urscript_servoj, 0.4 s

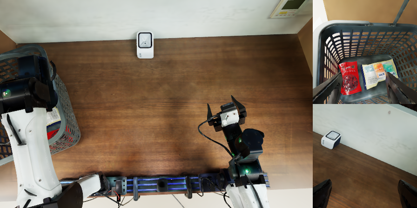R joints 2 25 16 0 -6 -19, 272 -215 247, 98 16 -14, 20 -92 33, 79. L joints 11 82 100 -95 -52 -89, 213 426 371, -1 80 -60, 96 18 23, 56. Camera 34 17 895, 35 0 -94, -3 -100 -1
servoj([0.0395, 0.4316, 0.2755, 0.0083, -0.1109, -0.3324]) # right
rq_move(44) # right
servoj([0.1871, 1.4264, 1.7448, -1.6503, -0.9081, -1.5518]) # left
rq_move(105) # left

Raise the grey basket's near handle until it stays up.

rq_move(43) # right
servoj([0.6727, 1.2380, 1.5167, -1.5398, -0.5304, -1.2264]) # left
rq_move(104) # left
